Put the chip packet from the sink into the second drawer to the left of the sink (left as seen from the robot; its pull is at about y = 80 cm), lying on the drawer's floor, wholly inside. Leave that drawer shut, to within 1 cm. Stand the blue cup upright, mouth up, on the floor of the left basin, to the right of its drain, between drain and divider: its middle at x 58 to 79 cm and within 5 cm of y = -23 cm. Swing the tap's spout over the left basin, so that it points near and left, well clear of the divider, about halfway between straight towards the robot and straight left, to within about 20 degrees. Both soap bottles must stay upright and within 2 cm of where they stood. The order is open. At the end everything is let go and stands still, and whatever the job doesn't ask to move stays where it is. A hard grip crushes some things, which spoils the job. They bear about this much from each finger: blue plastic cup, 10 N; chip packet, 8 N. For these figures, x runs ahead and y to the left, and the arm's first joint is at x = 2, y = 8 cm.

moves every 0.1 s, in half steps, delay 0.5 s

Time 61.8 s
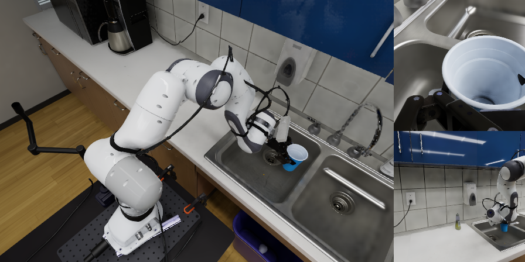C552 R617734389581550469465498406082e501610375

R516548519504492498500
R515546517504492498500
R515534517504494498500
R515520517504494498500
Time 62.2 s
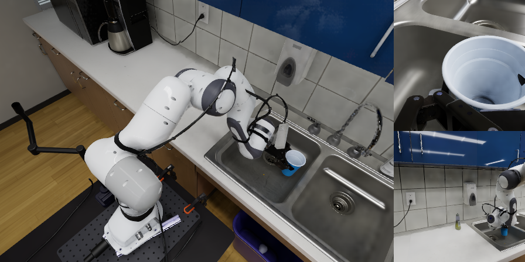C552 R618745389581550469466498406082e505620377

R514510518504494498500
R513504516504494498500
R512504514504494498500
R512504514502494499500
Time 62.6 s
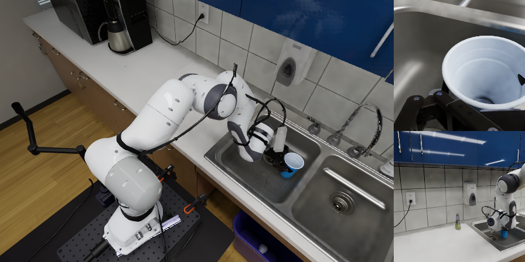C552 R618751389581550470466498406082e506625378

R508506512
R505506509
R503506505
R501504502
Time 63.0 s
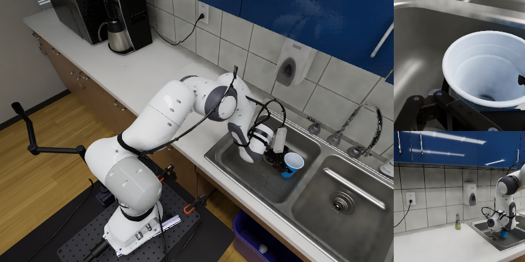C552 R619752389581550470466499406082e507627378

hold
hold
hold
hold
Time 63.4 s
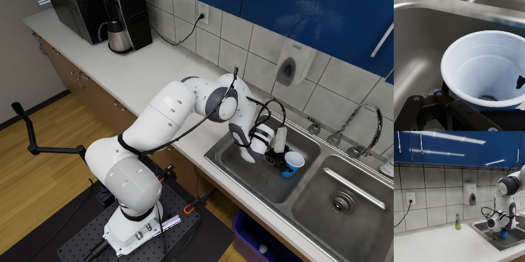C552 R620753391582550472468499405082e507627378

R497500499500500500506
R496502500500500500506
R494504501500500500505
R494508501
R494506501
R496504500
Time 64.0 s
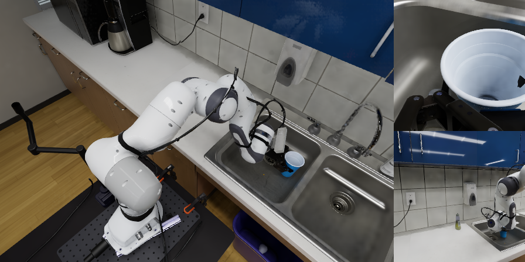C552 R620753391582550473469500405082e507628378

R486500503
R477500507
R457496513
R442490514
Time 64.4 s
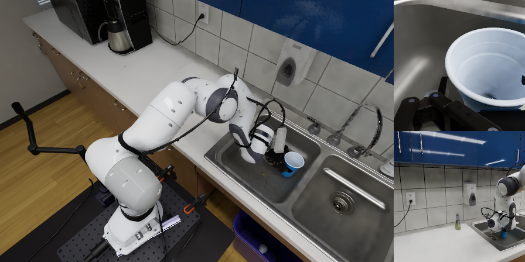C552 R620754391582550473469500405088e507628378

R430462513
R425434512
R436402497508510503500
R445382486518520509500
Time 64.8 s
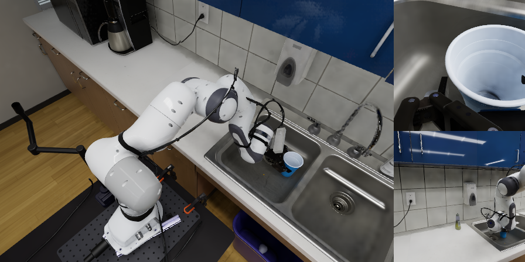C552 R619755392582551473469500405088e507628378

R455356465534532518500
R455344451548542527500
R455332442557548536500
R454326441561550540500
